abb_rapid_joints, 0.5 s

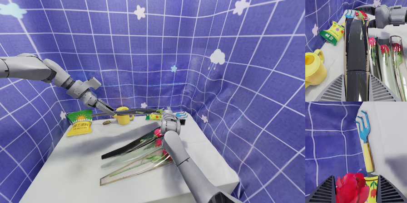R joints -38 4 -29 -93 86 36 -42, 724 -87 111, 90 -8 -43, -42 12 -90, 84. L joints -70 65 133 -80 -64 20 -62, 585 267 230, 19 -60 -78, -90 -42 10, 48. Base. Camera 43 26 619, 86 0 -51, 0 -100 0
T_ROB_R: MoveAbsJ [-37.5,3.9,-28.8,-92.8,86.1,36.4,-41.8], vmax, fine, tool0;
T_ROB_R: g_MoveTo 83.8;
T_ROB_L: MoveAbsJ [-70.2,64.9,132.8,-79.6,-64.1,19.9,-62.2], vmax, fine, tool0;
T_ROB_L: g_MoveTo 47.5;
Set_base [0.0,0.0,0.0];

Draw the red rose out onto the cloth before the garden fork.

T_ROB_R: MoveAbsJ [-37.4,4.1,-28.8,-92.6,86.2,36.6,-41.7], vmax, fine, tool0;
T_ROB_R: g_MoveTo 70.7;
T_ROB_L: g_MoveTo 4.4;
Set_base [-0.1,0.1,0.0];
